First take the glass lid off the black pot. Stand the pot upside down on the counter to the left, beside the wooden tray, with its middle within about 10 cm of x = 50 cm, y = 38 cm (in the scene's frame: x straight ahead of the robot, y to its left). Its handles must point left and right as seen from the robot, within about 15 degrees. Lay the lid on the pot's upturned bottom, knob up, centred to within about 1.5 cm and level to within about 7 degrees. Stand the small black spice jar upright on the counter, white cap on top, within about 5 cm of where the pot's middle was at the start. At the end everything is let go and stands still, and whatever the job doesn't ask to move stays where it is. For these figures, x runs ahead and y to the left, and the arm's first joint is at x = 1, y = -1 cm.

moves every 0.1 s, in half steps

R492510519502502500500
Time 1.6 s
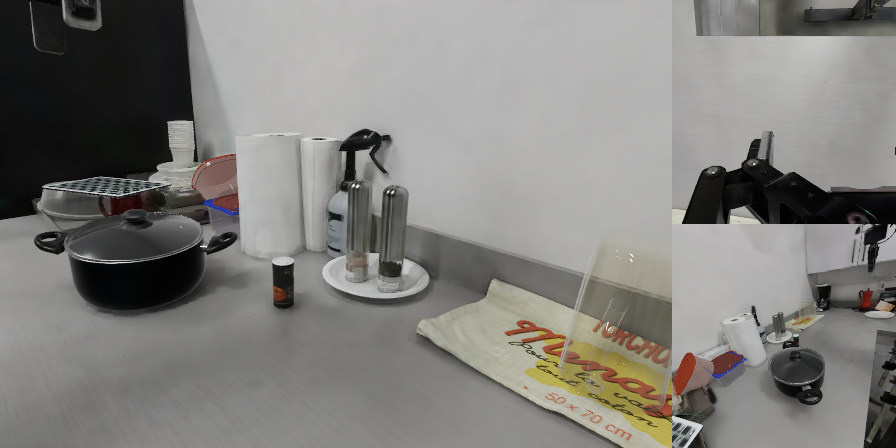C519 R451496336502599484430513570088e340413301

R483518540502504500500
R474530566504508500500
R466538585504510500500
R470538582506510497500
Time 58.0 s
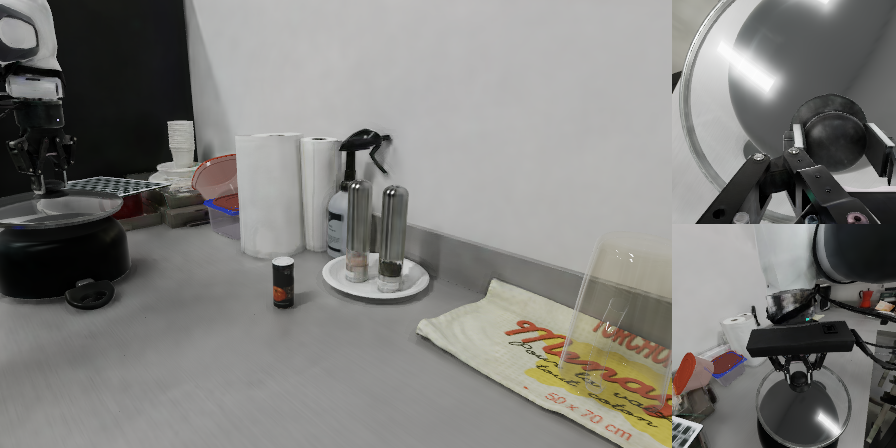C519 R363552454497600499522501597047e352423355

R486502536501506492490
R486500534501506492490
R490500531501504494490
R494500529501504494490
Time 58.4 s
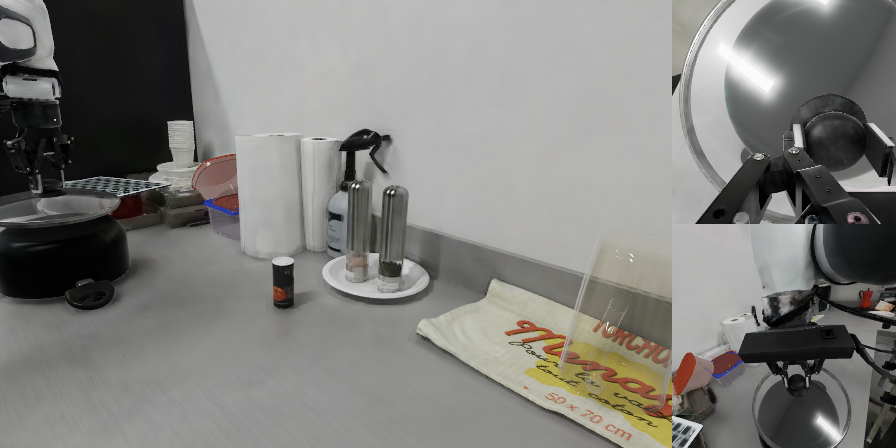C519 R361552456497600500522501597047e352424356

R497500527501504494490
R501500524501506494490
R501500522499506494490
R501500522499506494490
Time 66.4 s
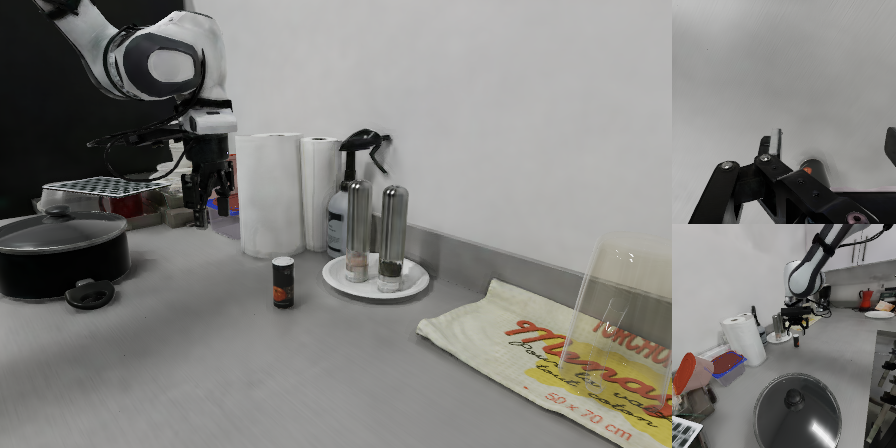C519 R448563437501600503525497597077e380435360

R592516491494498503500
R576514495494500501500
R580520492494500501500
R580524492494500503500
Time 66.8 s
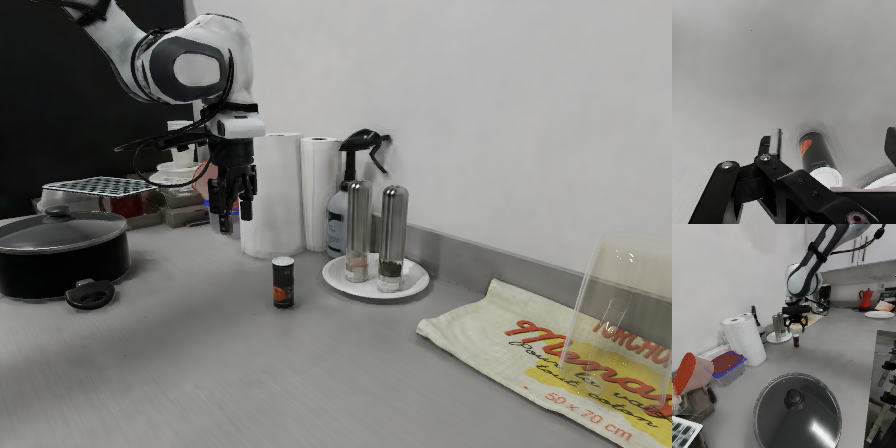C519 R459564434501600503525497597077e385439361

R582528492494498503500
R574526493494498503500
R564528496492498503500
R553530502492500503500
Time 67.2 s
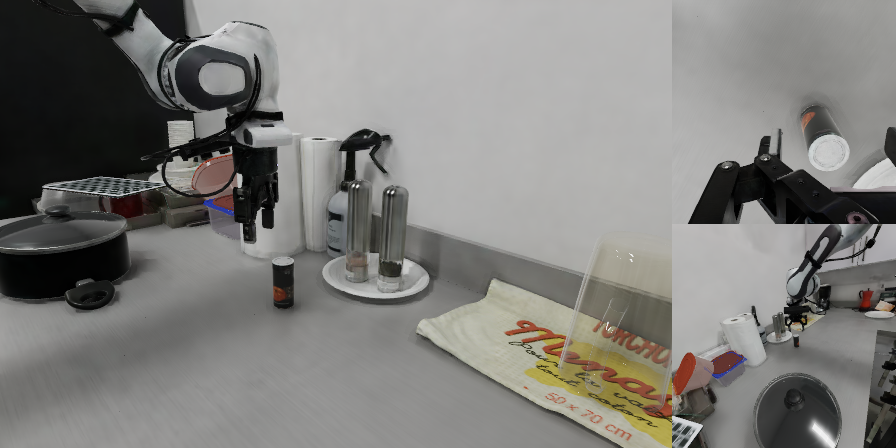C519 R469567432501600502525498597077e390444362

R543528505494500503500
R537526505
R531524504494498501500
R525520503494498501500
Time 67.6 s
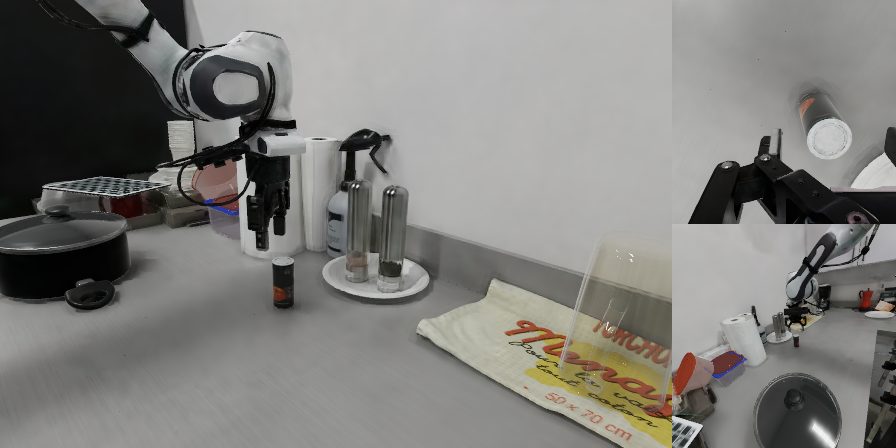C519 R474570431501600502525498597077e393448363

R521520503494498503500
R519518504494500503500
R518518502494500503500
R516516502494500503500
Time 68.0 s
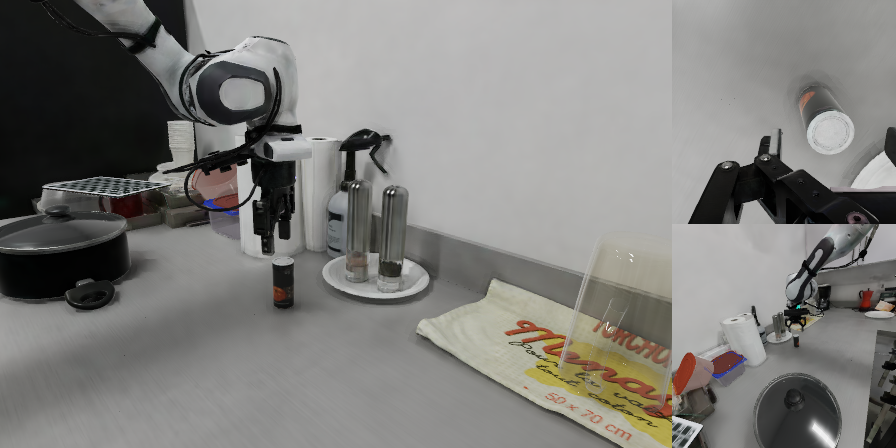C519 R477572431501600502525498597077e395450363

R512516502494498503500
R509512505494498503500
R505510505494498503500
R503506506
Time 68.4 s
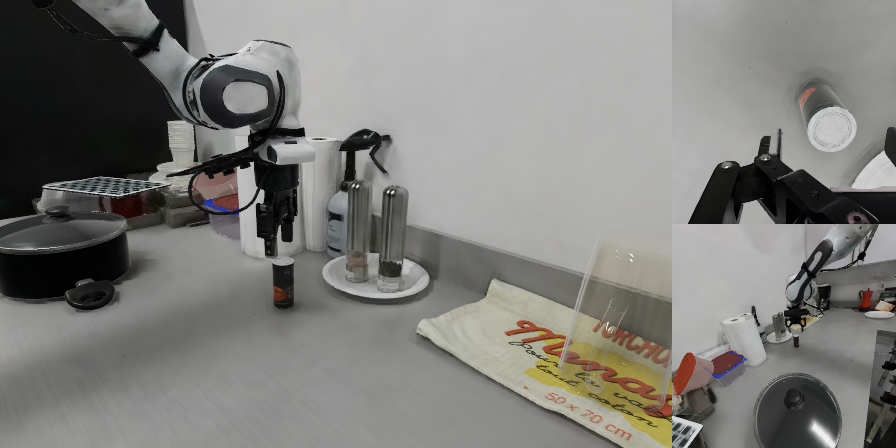C519 R478573431501600502525498597077e396451363

R503506506
R502506504
R500506504
R502506504
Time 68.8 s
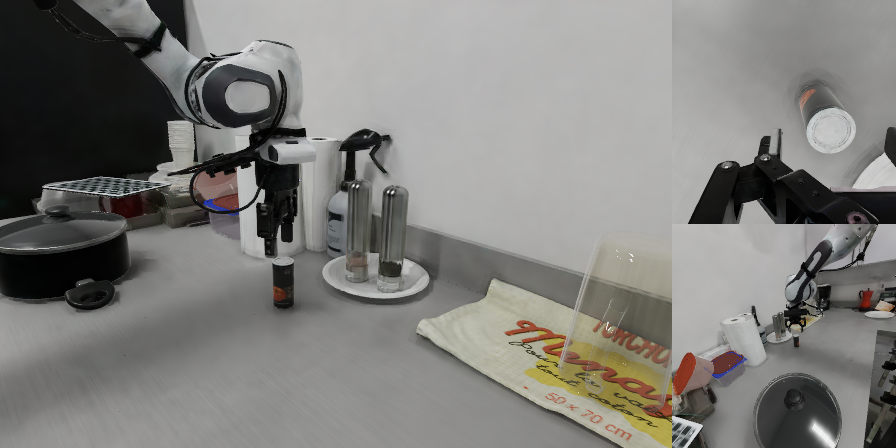C519 R478573431500600501525499597077e396452364

R504504503
R504502501
hold
hold
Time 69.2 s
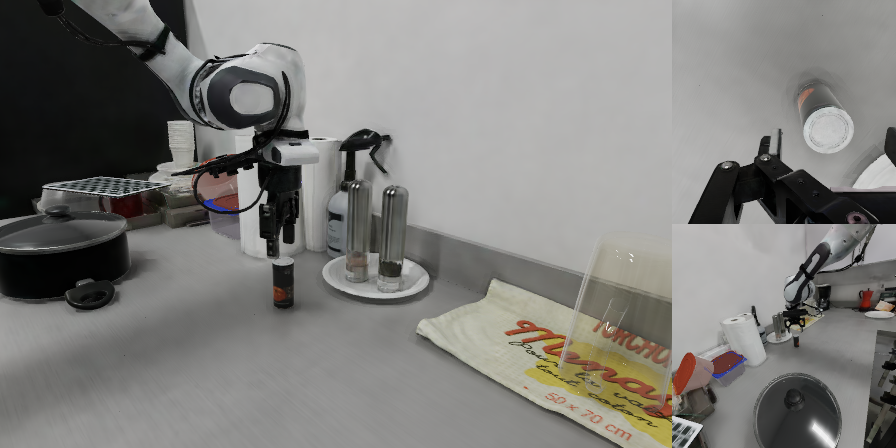C519 R478574432499600500524500597077e396453365

hold
R496498499
R496498499
R496498499
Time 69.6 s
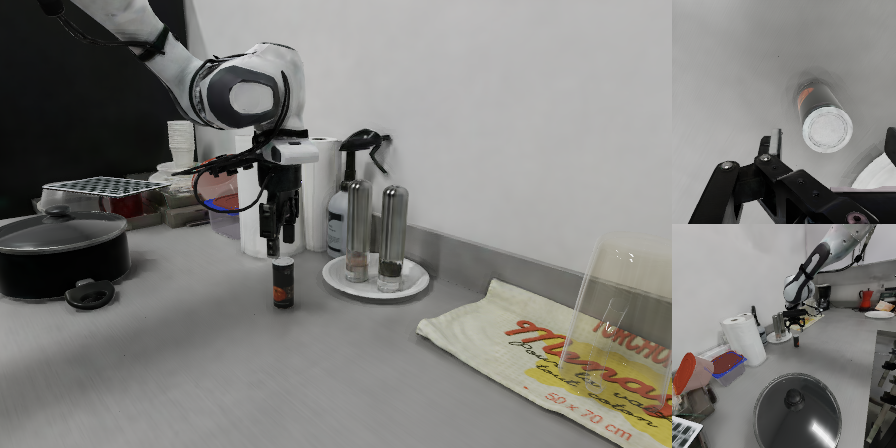C519 R478574432500600500524500597077e396453365

R498500496
R498500496
R498500496
R498500496
R496500499
R498512498500502500490
R498524498500502500490
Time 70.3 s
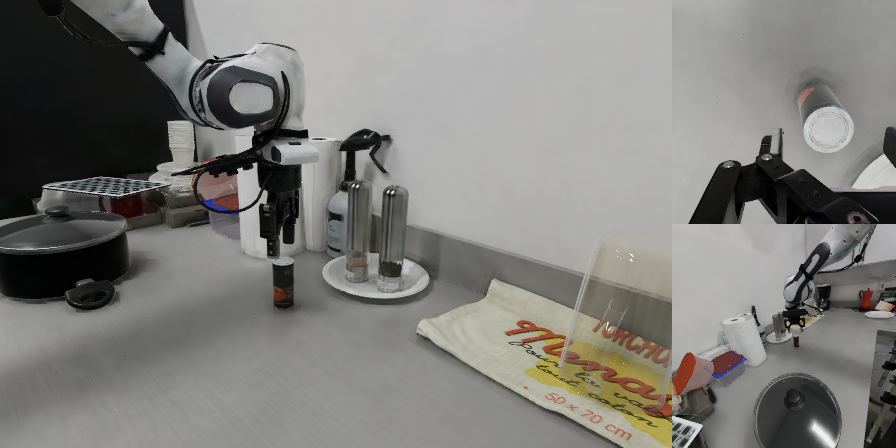C519 R478574432500600499524501597071e396454365

R500538498500502500491
R504548501
R506548503
R511544509
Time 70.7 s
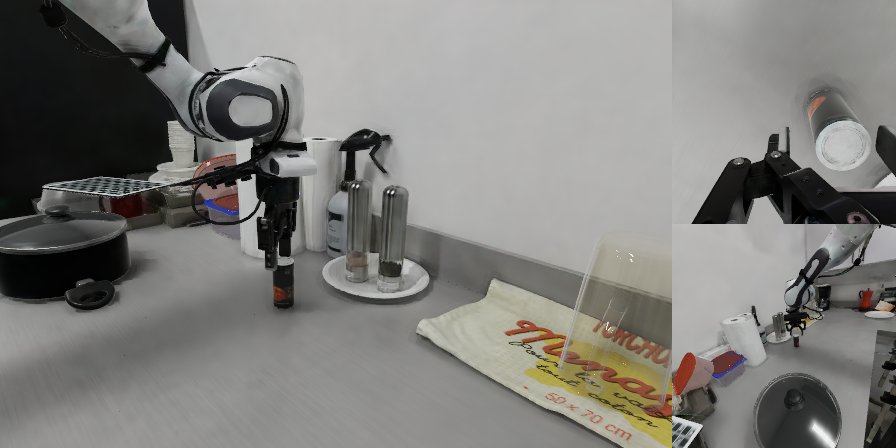C519 R477579430498600498524503597066e397456366

R515538510506502497500
R516530514506502497500
R518526514506502497500
R518520514506500497500
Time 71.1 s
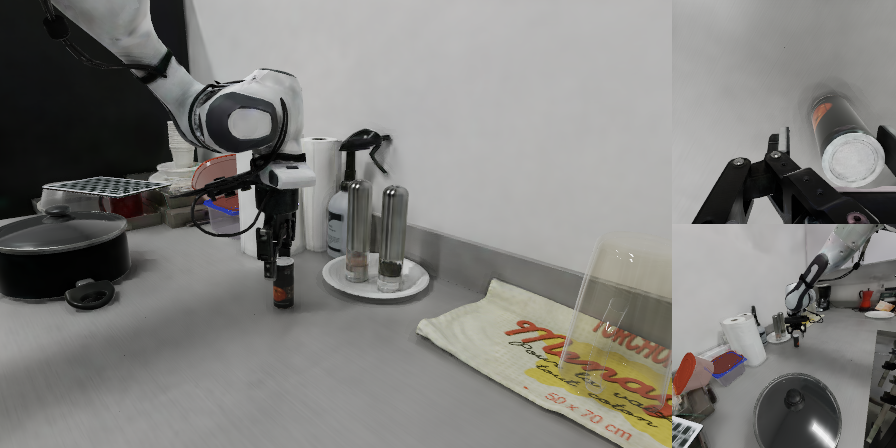C519 R477584430498600497524503597066e397458367

R518520516506500497500
R518522516506500497500
R518518516506500497500
R518516516506500497500
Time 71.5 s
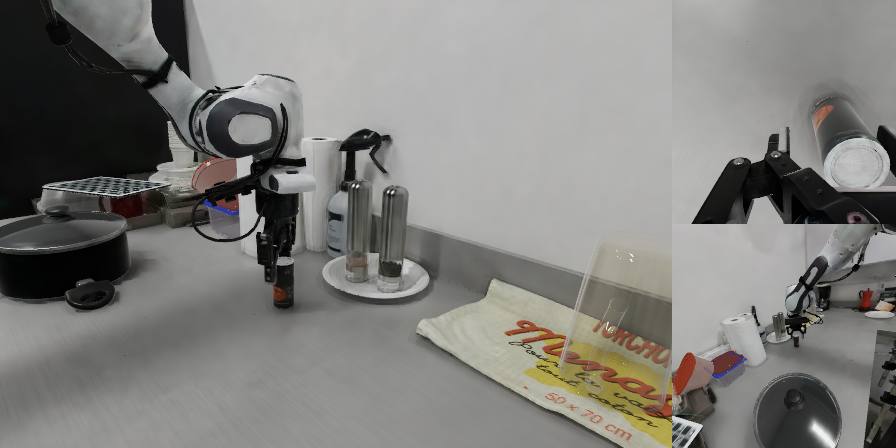C519 R477585430499600497524503597066e398459367

R518512516506500497500
R518510516506500497500
R518508516506500497500
R518506514506500497500
R518506514506502497500
